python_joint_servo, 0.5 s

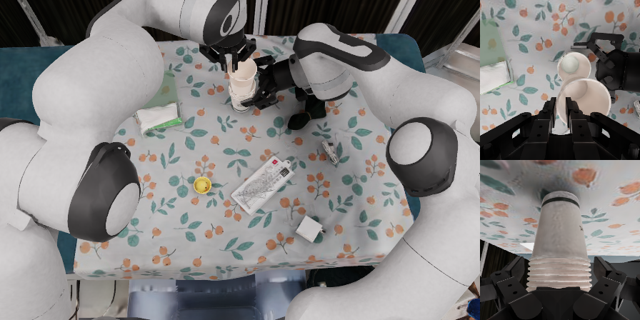R joints -38 58 45 -97 29 131 14, 655 -78 87, -2 86 -51, -100 -3 -2, 85. L joints -17 28 -9 -88 1 116 -72, 626 -41 239, -2 -5 -100, 3 -100 5, 13. Camera 30 -48 1080, 38 -2 -92, -1 -100 2
right.servo_j([-0.666, 1.015, 0.793, -1.688, 0.505, 2.294, 0.251])
right.gripper.move(0.085)
left.servo_j([-0.302, 0.494, -0.149, -1.540, 0.019, 2.030, -1.254])
left.gripper.move(0.013)

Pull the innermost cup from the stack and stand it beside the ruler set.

right.servo_j([-0.780, 0.870, 0.801, -1.804, 0.511, 2.256, 0.275])
left.servo_j([-0.306, 0.219, -0.161, -1.973, -0.014, 2.208, -1.271])
left.gripper.move(0.014)
